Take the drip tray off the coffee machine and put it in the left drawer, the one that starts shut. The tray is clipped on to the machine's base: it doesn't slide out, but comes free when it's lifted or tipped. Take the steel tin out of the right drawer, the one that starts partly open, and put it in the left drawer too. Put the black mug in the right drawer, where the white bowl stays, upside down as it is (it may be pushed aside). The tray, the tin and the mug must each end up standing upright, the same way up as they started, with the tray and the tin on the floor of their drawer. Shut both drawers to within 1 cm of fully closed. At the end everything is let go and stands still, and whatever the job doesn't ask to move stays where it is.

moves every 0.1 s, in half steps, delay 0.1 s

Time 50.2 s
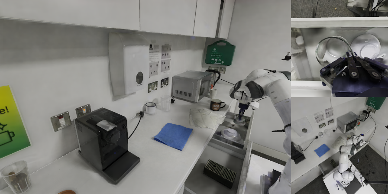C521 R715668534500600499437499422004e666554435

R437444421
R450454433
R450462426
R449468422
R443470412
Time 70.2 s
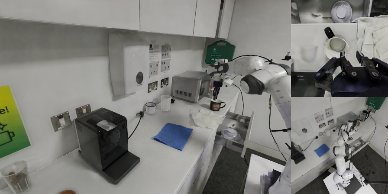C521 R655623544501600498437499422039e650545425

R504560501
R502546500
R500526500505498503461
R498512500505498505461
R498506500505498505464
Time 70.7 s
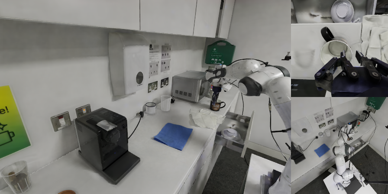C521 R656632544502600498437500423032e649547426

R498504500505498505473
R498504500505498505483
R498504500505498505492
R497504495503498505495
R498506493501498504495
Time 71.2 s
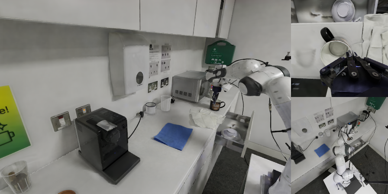C521 R656632545502600499437501423005e649547426

R496506493501498504495
R496506493
R496506493
R495506495
R495506495
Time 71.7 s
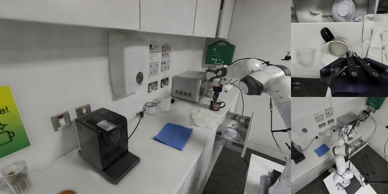C521 R656632545501600501437501422005e649545425

R495490497
R495474497
R495456497
R495436497
R495438497
R500440502
R504446507
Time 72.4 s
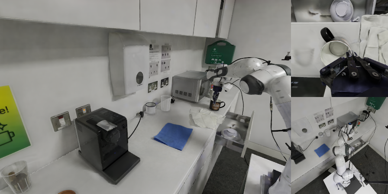C521 R655630543499600499438499422005e649544425

R506454508
R506456510
R508462508
R513472507
R513484505
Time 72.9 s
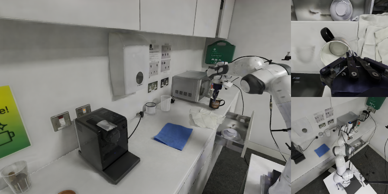C521 R654625544498600500438499421005e650544424

R512496503
R508504502
R504506501
R500508502
R500506502
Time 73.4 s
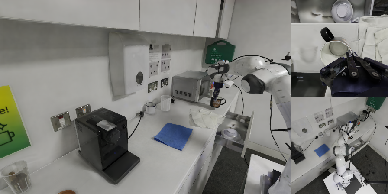C521 R656623544500600500437500422005e650543424

R498506501
R498506501
R497504503
R497502503
hold
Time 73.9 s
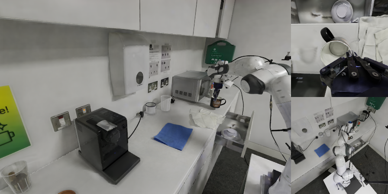C521 R656624544500600499437499422005e650544424

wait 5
R526500502
R550500504
R579500505
R598500505
R604500504
R604500504
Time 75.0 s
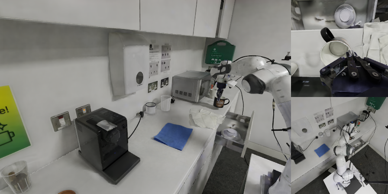C521 R666624545501600499435500424005e653544425

R599500505500494502495
R595498506500494502495
R568498506500494502495
R567500504500494502495
R571500503499492504495
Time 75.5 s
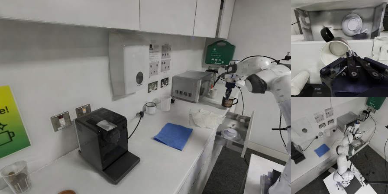C521 R686624546502600500435501424005e660545428

R582498503499492504495
R567498502499494504495
R569500502499494506495
R571502505499494506495
R579502507499494506495
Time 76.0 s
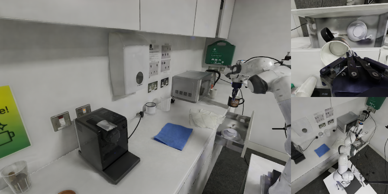C521 R699624546503600500435502424005e665547430

R558504506498494508495
R554522507500494508495
R549540510500492508495
R533540510500492508495
R520558511502494509495
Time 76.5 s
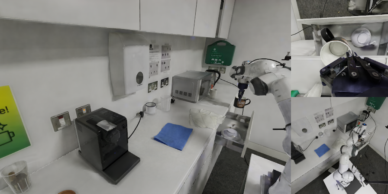C521 R713626545504600498435501424005e670551433

R507574514504494509495
R501584515504494509495
R495596511504494509495
R494600507504494509495
R493602504506496510495
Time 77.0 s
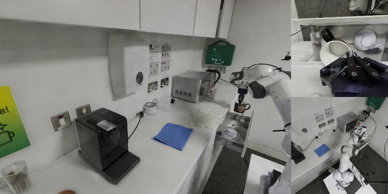C521 R716642547504600497436501423005e672557436

R491576502506496510495
R492576500506496510495
R492578500506496510495
R492588500506496510495
R492572498504496509495
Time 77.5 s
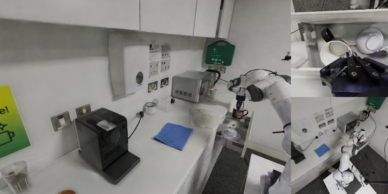C521 R716657547504600498436501423005e671562439

R494576499504496509495
R494574501504496509495
R494574501506498510495
R494564501506498510495
R494556501504498509495
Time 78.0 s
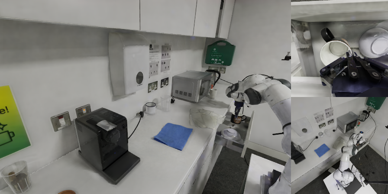C521 R716671547504600498436501423005e672568441

R494546501504496509495
R495536503504496509495
R495530505506496510495
R496524507506498510495
R496516507506498510495
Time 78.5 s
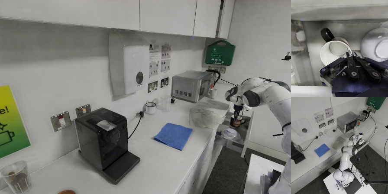C521 R716678546504600497436500423005e672571443

R496516507506498510495
R494518507506498510495
R494522507506496510495
R494520507504496507495
R496516507504496507526
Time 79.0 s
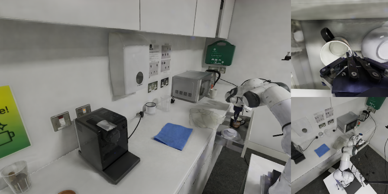C521 R716681546503600497436500423005e672572443

R496510507504498507526
R497508505504498507524
R498510501504498509515
R498514500504498509506
R497514497502498507500
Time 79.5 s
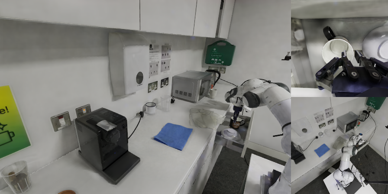C521 R715681548503600499437501423031e673573443

R497512497
R495508497
R494504499
R497500497
hold
